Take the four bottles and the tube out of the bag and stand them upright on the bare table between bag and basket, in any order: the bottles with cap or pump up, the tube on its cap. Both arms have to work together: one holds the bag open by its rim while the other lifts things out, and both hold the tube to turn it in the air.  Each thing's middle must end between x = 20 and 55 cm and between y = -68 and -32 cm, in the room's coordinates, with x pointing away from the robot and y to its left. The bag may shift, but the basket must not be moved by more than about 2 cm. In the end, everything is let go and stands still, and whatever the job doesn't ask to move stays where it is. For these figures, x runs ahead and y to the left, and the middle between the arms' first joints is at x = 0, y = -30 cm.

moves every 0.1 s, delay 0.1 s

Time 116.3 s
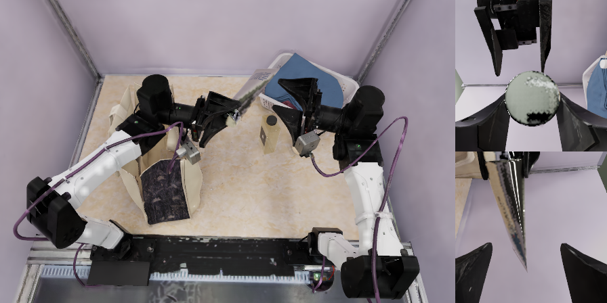C562 R526634362402499522505401515083 L503644348598499478501600497049

R498513497414497518500 L499496498
R499515497410498518500 L499497499
R499516496409499518500 L499498499
R499513495408499518500
R499511494409499519500
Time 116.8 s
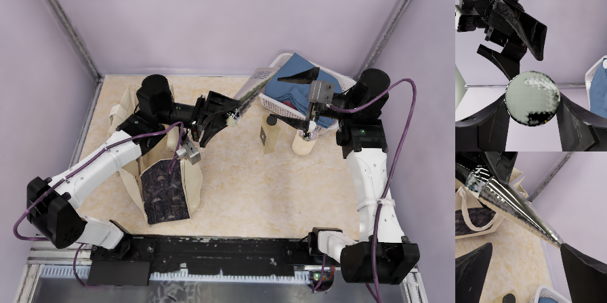C562 R525636363402499521519452585083 L504643348598498478502600499049

R499510493409499519500
R498508493409499519500
R498503493411499519500
R499500494413499519500
R499498495415499519500
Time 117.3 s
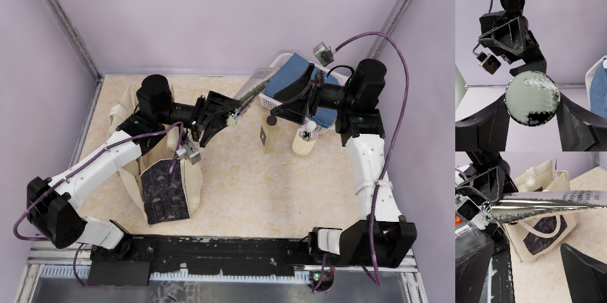C562 R525641361402500522517559578083 L504643348598498478502600499049

R499498496416499519500
R499502497414499519500
R494508502436503515500
R489510506459507510500
R486510508479510506500
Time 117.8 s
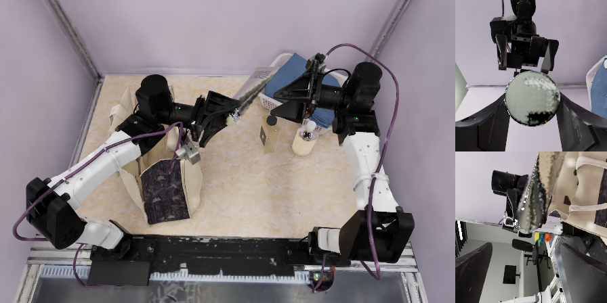C562 R524640358403500522503599514083 L503643348598498478502600499049

R488507506490509503500
R488505503496509502500
R489504503499509501500
R489507503499509500500
R488508504499508500500
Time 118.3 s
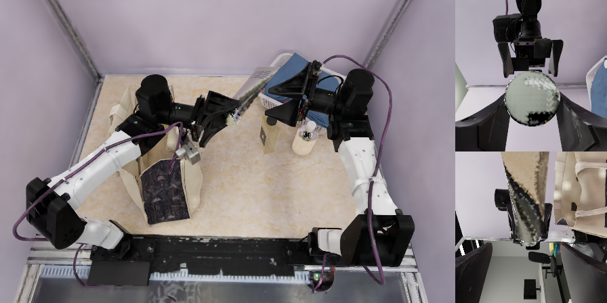C562 R520641360405500532500600503083 L503643348598498478502600499049

R489509505499509500500
R489511504499508500500
R492510503499507500500
R495507501500505500500
R497506500500503500500
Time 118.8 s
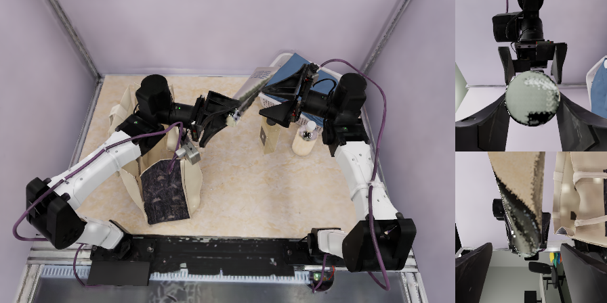C562 R518643362408500538501600502083 L503643348598498478502600499049

R497506499
R497506498
R497507498
R497505498
R498503498
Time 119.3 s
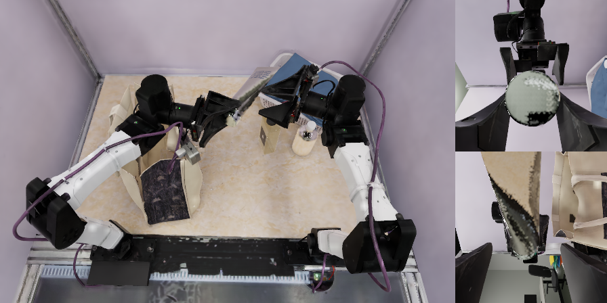C562 R517644362408500540501600501083 L503643348598498478502600499049

hold
hold
hold
hold
hold
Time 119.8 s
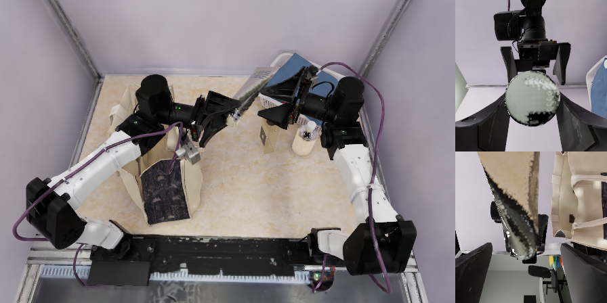C562 R517644362409500540501600502083 L503643348598498478502600499049

R496498501496500494500
R492496501493501488500
R489493501490501483500
R489495503488502480500
R491507504483503478500
R492516505479503477500
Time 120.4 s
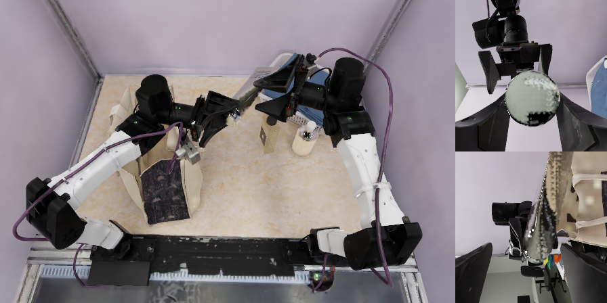C562 R513636362410514541515599499083 L503643348598498478502600499049

R490521504480503479500
R489522502483502482500
R491521500486502486500
R493517501490501490500
R495512503494501494500
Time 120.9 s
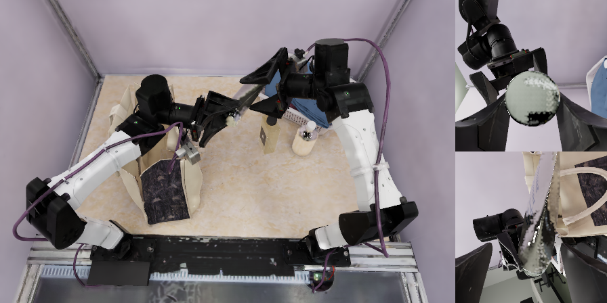C562 R508639363415536539532593484083 L503643348598498478502600499049

R495509503497500497500
R494507504
R492506505
R492507506
R493506506498500500460
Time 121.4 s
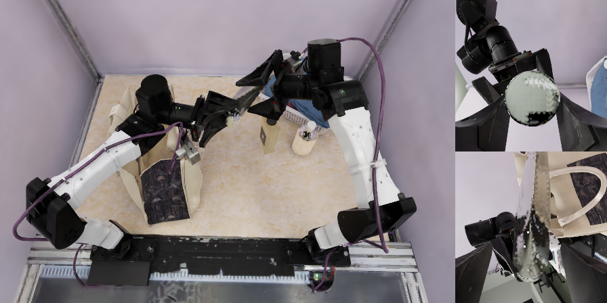C562 R507641363417540539535592482083 L503643348598498478502600499049

R496506507498500500460
R497505506497500500460
R497503505498499501460 L501502499
R497502505498499501460 L501502499
R497502505498499501460 L501502499
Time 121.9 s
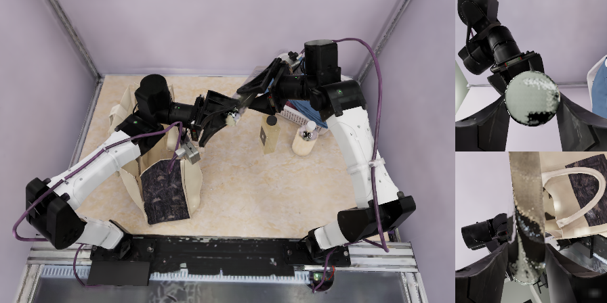C562 R506642364418541539536591481044 L503643348598497478503600500049

R497501505498499501460 L501502499
R498501504 L501502498
R499500502 L502501497500501500539
L503500496500502500539
L503500496501502500537
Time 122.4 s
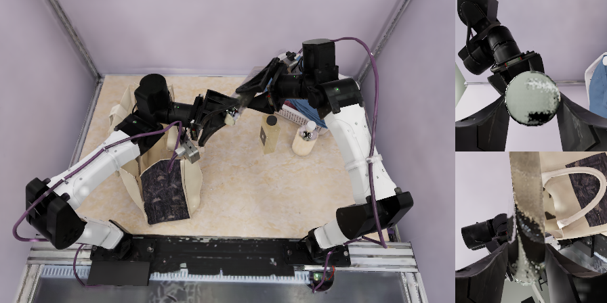C562 R505644365417541537536591480044 L503643349598497479503600500066

R501493497 L500504501498500502505
R501487494505500502490 L499507505496499502500
R501487494505500501490 L499507505496499502500
R501487494505500501490 L499507505496499502500
R501487494505499501490 L499507505496499502500
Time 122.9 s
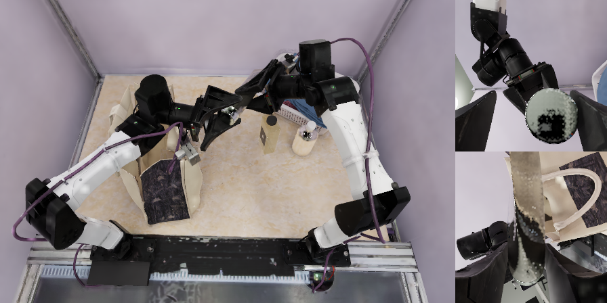C562 R505646366418544537537590476044 L504641347597497476504600503087

R501488494505499502490 L499507504496499502500
R501490495504499502490 L500506503496499502500
R500493498503499501490 L500506503497499502500
R499497501 L500505503497499502500
R498500503 L500504503
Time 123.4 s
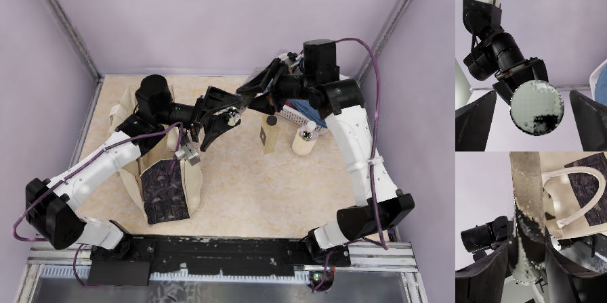C562 R506643364418541539536591479044 L504642347597497476503600501087

R498502503 L500502503
R498502503 L500501503
R498502503 L500500503
R498503503 L500500502
R498503502 L500501502
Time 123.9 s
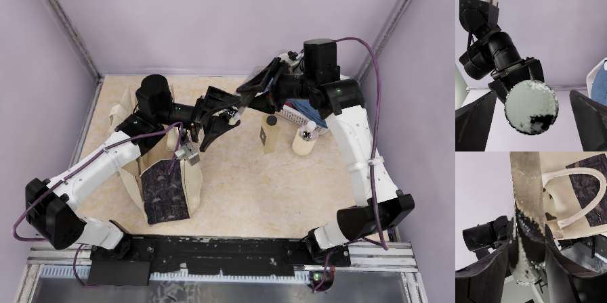C562 R506642364418541539536591480044 L503643347597498477502600500087

R499503502 L501501502
R499502501 L501501502
hold
hold
hold
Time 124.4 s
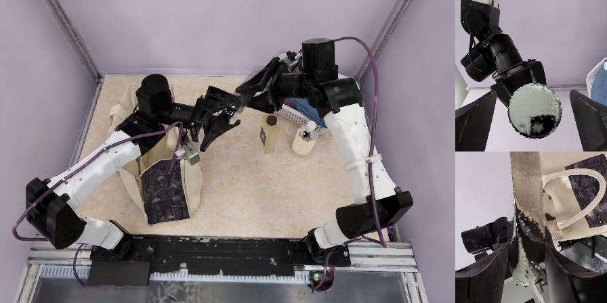C562 R505643365417541539536591480044 L503643347597498477502600500087

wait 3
L485498503
L471496506
L458494509499499500500
L464493500
R510500499504501497490 L468492497493499501500
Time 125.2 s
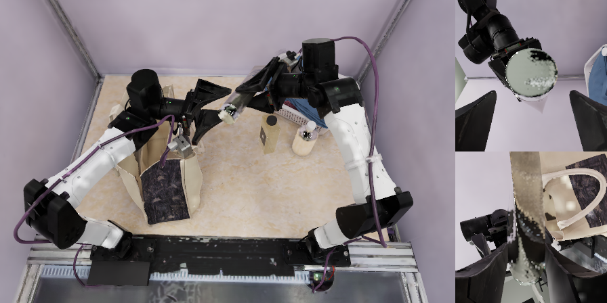C562 R505643365417541538536591480043 L496642354598498483502600499087

R520500498508501494490 L471494499487496502500
R517507505514502490490 L475498506481491504500
R512514510518503486490 L478499511478488504500
R505520516522504484490 L482499511476487504500
R502525521524506482490 L483499512476485504500
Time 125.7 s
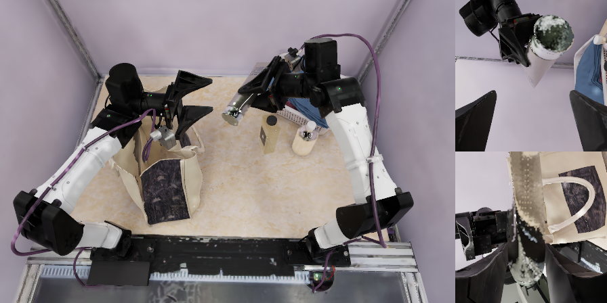C562 R507645367420542542543590491043 L486640358600499492500599484087

R499527524525507481490 L481500513475483503500
R499525527526508481490 L480501512476482503500
R501521530528509481490 L479502510476481502495
R503517531529509481490 L477501509476481502495
R504513530530510481490 L476501508476480501495
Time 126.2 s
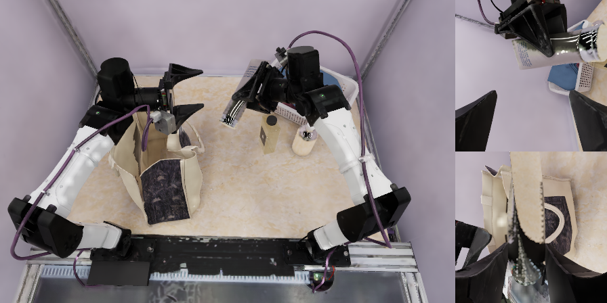C562 R504656373429546553560579512043 L481640364599504513502590457085

R505509529530511482490 L475501507477480501500
R506507528531512482490 L474503505477480500500
R507504528531512482490 L473504503477480500500
R510500525530514482490 L472504502477479499500
R513496522530515482490 L472503500478479498500
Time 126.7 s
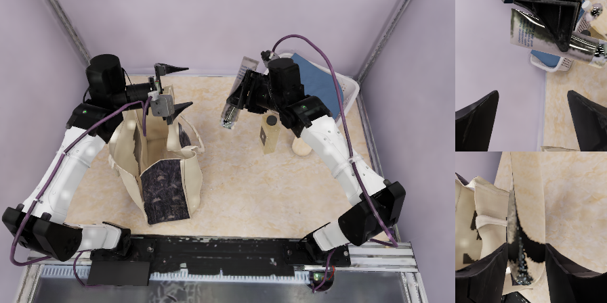C562 R501665380441544568577556531043 L473640370592513536515573434082

R516495518529517482490 L471502498479479498500
R518494516529518482490 L471502497479479497500
R520495515529519482490 L470502495480478497500
R521497516529520483490 L470503494480478497500
R523503516529521483490 L469503492481478496495
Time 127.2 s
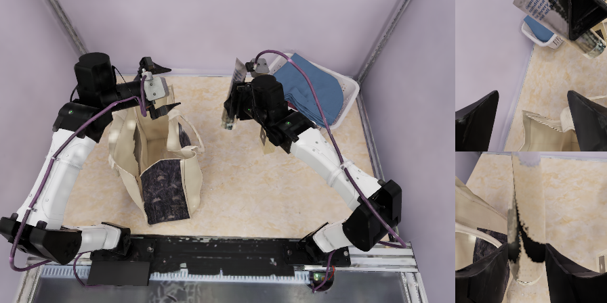C562 R501670382456536582589528536043 L464641372581523554535554424082

R524506517529521483490 L469502491482478496495
R525512517526520487490 L471502489484479496495
R525516517523518491490 L474501488485480496500
R523517517520517495490 L477500488488483496500
R521523517515514498490 L478499488489483496500
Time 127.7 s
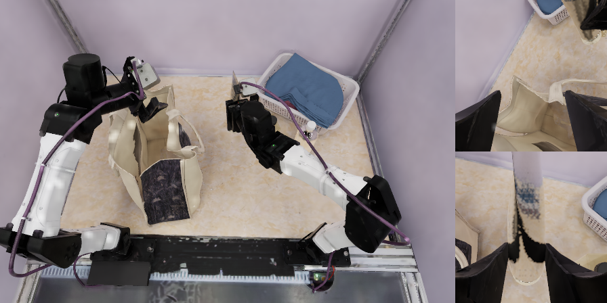C562 R503680384468524592595504532043 L455643372568533566554538425076

R517530515511512500490 L478499488490484496500
R515533513508510501490 L479498488491484497500
R517536513507510502490 L478497487492484496500
R518536513507510503490 L478497486492483496500
R518535512507509503490 L478497485492483496500
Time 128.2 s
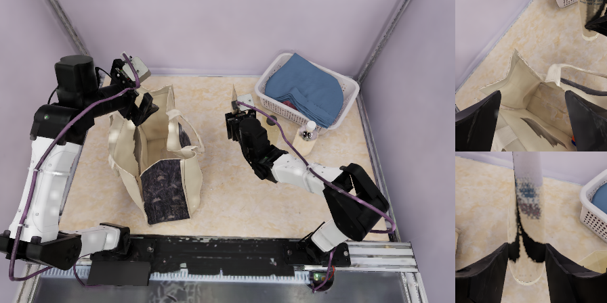C562 R504695387471520594596499529043 L448644370555542572569525433076

R520536513506509503490 L478497484493483496500
R520535513506509504490 L478497483493483496500
R519533512506508504490 L479499483493483496500
R517520509506507504490 L476499481492481496495
R517506506506507504490 L473501480491478496495
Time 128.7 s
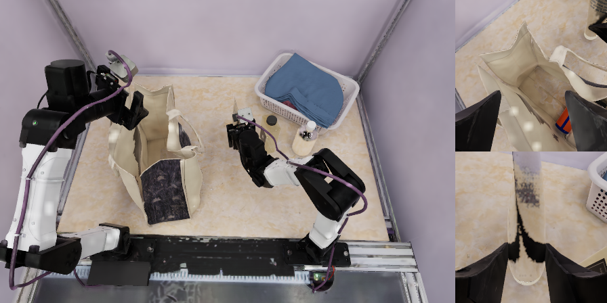C562 R505713390473520594596498527043 L440645367541549577583515446076

R516492505507507504490 L470504480489476496500
R516487505507507504490 L469507479488475496500
R517491503505507503490 L470511480486476495500
R518496502503507502490 L470515481485476495500
R517498502502507501490 L471522484483477495500
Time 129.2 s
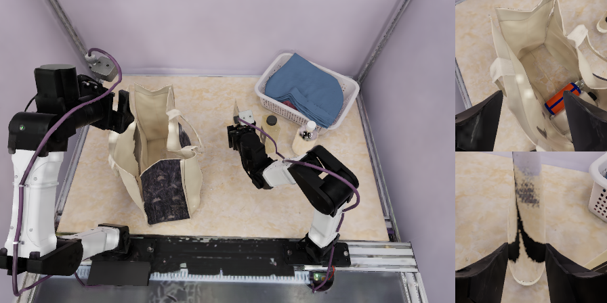C562 R505714391473515595596500527043 L428648362521560577595505470072

R513497502502506501490 L473527487482479495500
R508495502502505501490 L476537490482481495500
R504495501 L479542492483483496500
R501497500 L486536493487489497500
L492536494491493498494
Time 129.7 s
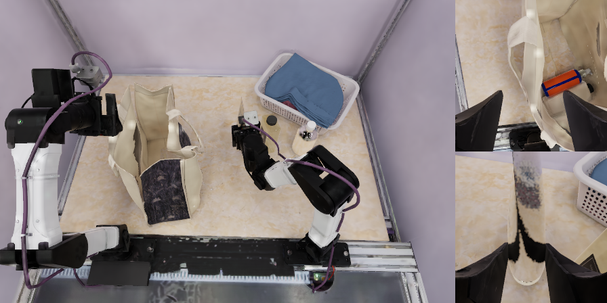C562 R509713391479513597598500521043 L417659359506574567600496496072

L496531497495496499494
R498500499 L498531499497498499495
R498499499 L498518502
R498500499 L498512505504499500500
R498499499 L499510505506500500500
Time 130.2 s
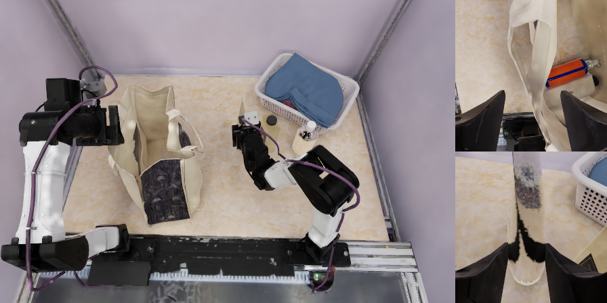C562 R509713391480513597598500520043 L415671357504582558600494502066

L500512505505500500500
L500511504505501500500
L500509506504501500500
L500509505504501501500
L500510505504501501500
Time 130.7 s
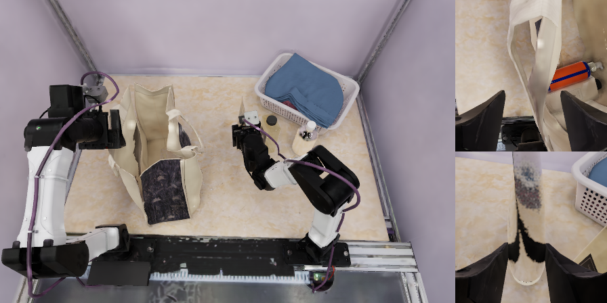C562 R509713392480513597598500520043 L415675357503581559600494503066

L500510504504501501500
R499502499 L500506504504501500500
R499502500 L501503504504501500500
L501501504504501500500
L501501503504501500500
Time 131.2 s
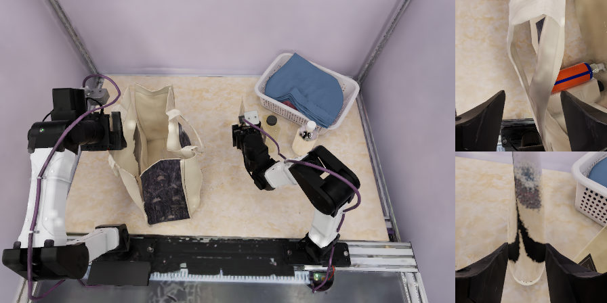C562 R509713391480513597598500520043 L415677357503580559600494503066

L501502502503501500500
L501502502503501500500
L501501502
L501500502
L501500502
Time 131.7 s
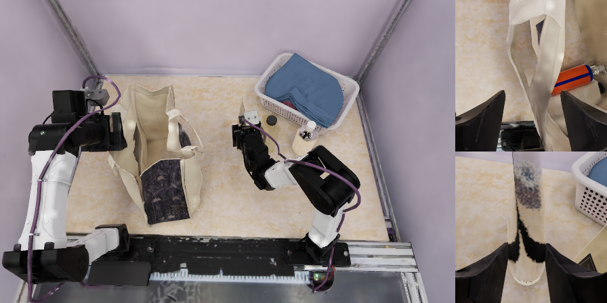C562 R509713391480513597598500520043 L415677357503579561600494503066

hold
hold
hold
hold
R501507497501499499490 L501500499499501500460
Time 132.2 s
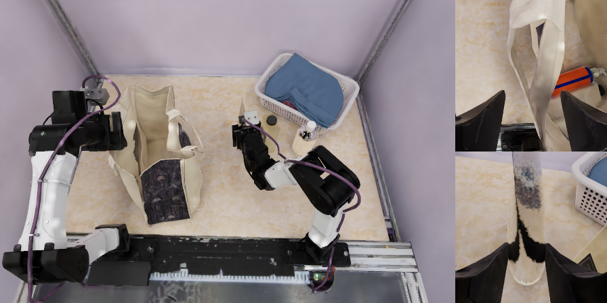C562 R509713391480513597598500520043 L415677358503578562600494502066

R501513495501499498490 L501500499499501500460
R502517493501500497490 L501500499499501500460
R502518494501500497490 L500500499499500500473
R502521496501500497490 L499501499499500501476
R501520496 L495503500498499503487
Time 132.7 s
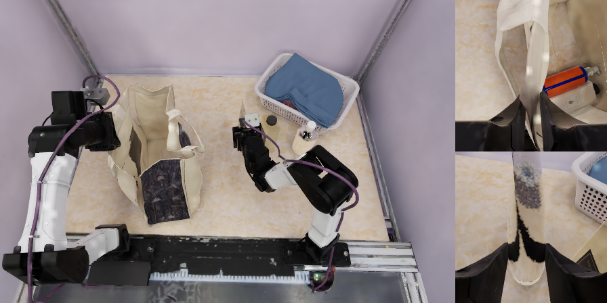C562 R510715391479513597598499521043 L417676358507578563600491500014

R501518497 L495503500498498502488
R501517496 L495503500498498502488
R501516497 L495503500498498502490
R501517497 L496502500498499502490
R501516496 L496502499
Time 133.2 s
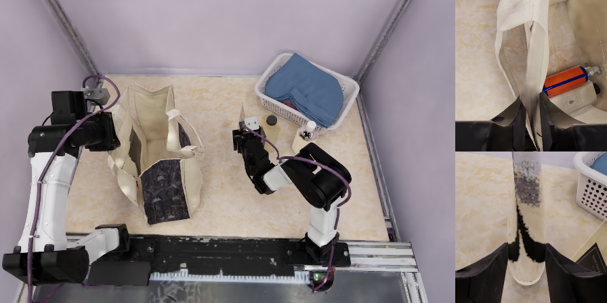C562 R510718391479512597598498521043 L417676358506578563600492500013

R501514496 L497501499
R501511496 L498501499
R501509496
R501510496
R501510496
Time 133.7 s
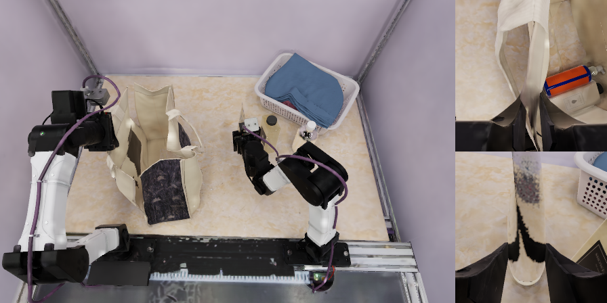C562 R510719391479511597598499521043 L416677357504578562600494501013

R501510496
R501507497
R501502499
hold
R501498501
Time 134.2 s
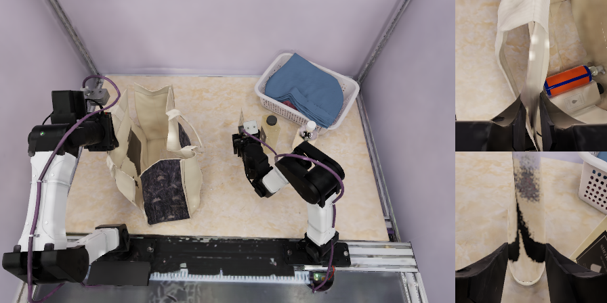C562 R510722390479512597598497522043 L416677357504578562600494501013

hold
hold
hold
hold
hold
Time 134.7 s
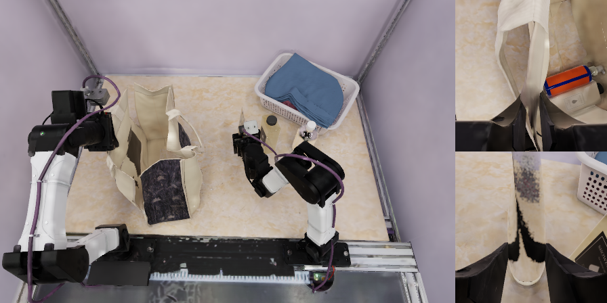C562 R510722390479512597598497521043 L416677357504578562600494501013

R500500500499500500528
R500500500499500500528
R500500500499500500527
R500504499
R500507499497500498500
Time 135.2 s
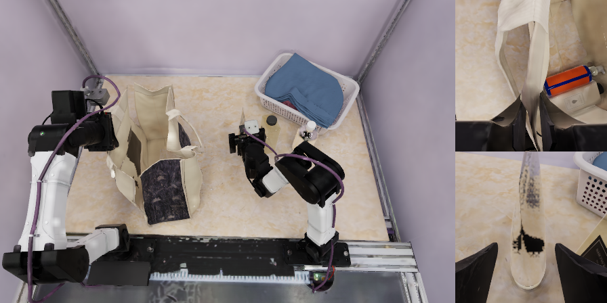C562 R510720390480509597598498521070 L416677357504578562600494501013

R500507499497500498500
R500507499497500498500
R503503485494500497500 L498501500501500496490
R506498471492500497500 L494501499502501493490
R507495469492500498500 L494501499502501492490
R511496462491501498500 L494502499502503491490
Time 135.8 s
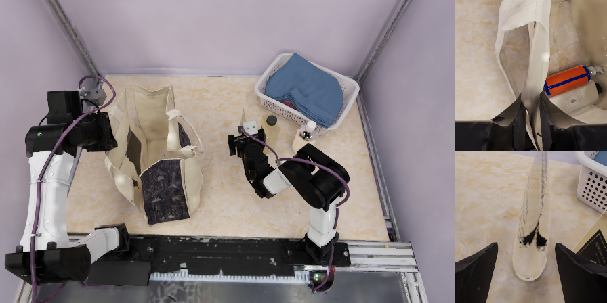C562 R510718386479513597598497522070 L414677357506578562599490502013

R514503460488502497500 L497501500503504489490
R514514463487502495500 L498501500503504491490
R512503469487502495500 L499500500503504491490
R510492477487502495500 L500499500503505491490
R508487479486502494500 L499499500503505490490
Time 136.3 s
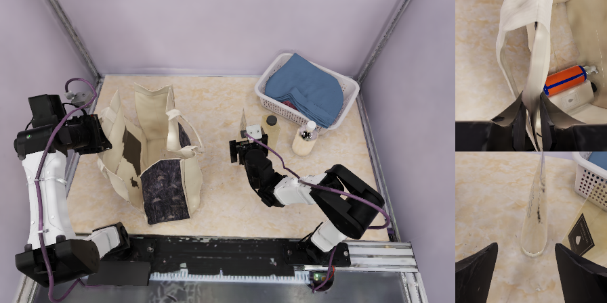C562 R511711375478519596597499522070 L410678357514576563598480502013

R503474485487501495500 L498499499503505490490
R500472489488500494500 L498498499503505491490
R500477491486499492500 L498498499504506492490
R502492491487498491500 L500497499504505494490
R499491491486493490490 L500496499504506493490
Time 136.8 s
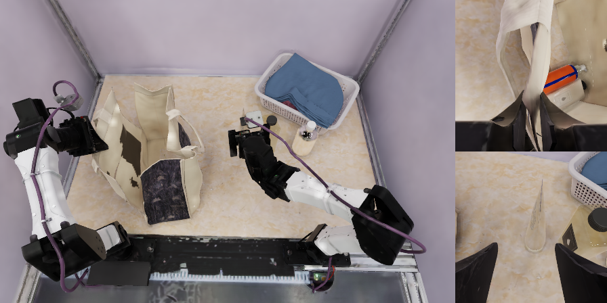C562 R510693371478526594597500523070 L406679356524573563594467502013

R495487492486488489490 L499496499505506492490
R493485494487486490492 L498495498505506492490
R490480496488481490491 L501494499505506495490
R492485497487478487491 L504493499505505499490
R492488498486475485485 L506492500505505501490
